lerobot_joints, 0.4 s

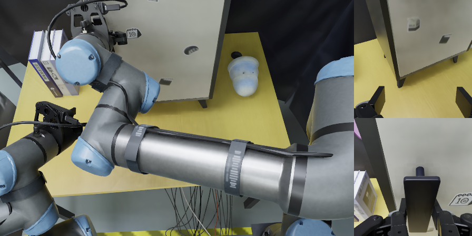R joints -21 -103 -92 -45 42 51, 545 123 535, 82 3 -57, 4 -100 0, 33. L joints -71 -47 -156 -22 55 29, 372 186 401, 74 -36 -57, -44 -90 0, 88. Camera -33 -44 1088, 48 -2 -87, -6 -100 -1
{"right_j1.pos": -21.4, "right_j2.pos": -102.9, "right_j3.pos": -91.8, "right_j4.pos": -44.9, "right_j5.pos": 41.6, "right_j6.pos": 51.1, "right_grip.pos": 37, "left_j1.pos": -71.1, "left_j2.pos": -46.9, "left_j3.pos": -155.7, "left_j4.pos": -22.1, "left_j5.pos": 55.0, "left_j6.pos": 29.0, "left_grip.pos": 100}

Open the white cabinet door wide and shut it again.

{"right_j1.pos": -21.5, "right_j2.pos": -103.2, "right_j3.pos": -91.3, "right_j4.pos": -45.5, "right_j5.pos": 41.4, "right_j6.pos": 51.5, "right_grip.pos": 70, "left_j1.pos": -71.1, "left_j2.pos": -46.9, "left_j3.pos": -155.7, "left_j4.pos": -22.1, "left_j5.pos": 55.0, "left_j6.pos": 29.0, "left_grip.pos": 100}
